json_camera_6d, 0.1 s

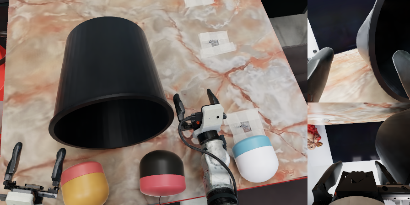R 103 -18 749, -22 -87 44, -97 17 -15, 73. L -249 104 637, 17 -97 18, 97 20 17, 73. Camera 1044, 0 -44 -90
{"right": {"position": [0.103, -0.018, 0.749], "rotation": [-0.057, 0.461, 0.886, -0.974, 0.170, -0.152], "gripper": 0.073}, "left": {"position": [-0.249, 0.104, 0.637], "rotation": [0.197, -0.143, -0.970, 0.966, 0.196, 0.168], "gripper": 0.073}}

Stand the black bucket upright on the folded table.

{"right": {"position": [0.103, -0.018, 0.749], "rotation": [-0.057, 0.461, 0.886, -0.974, 0.170, -0.152], "gripper": 0.073}, "left": {"position": [-0.245, 0.103, 0.639], "rotation": [0.119, -0.142, -0.983, 0.971, 0.225, 0.085], "gripper": 0.073}}
